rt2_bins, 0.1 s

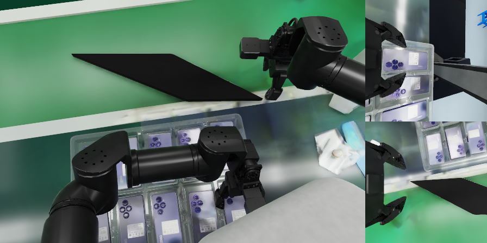R 505 -249 111, 1 4 -100, 98 -19 0, 92. L 148 -96 27, -46 1 -89, 1 100 0, 86. Camera 169 72 878, 31 -5 -95, -15 -99 0

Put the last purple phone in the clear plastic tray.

0 128 128 128 128 128 128 0 129 128 131 128 128 128 17
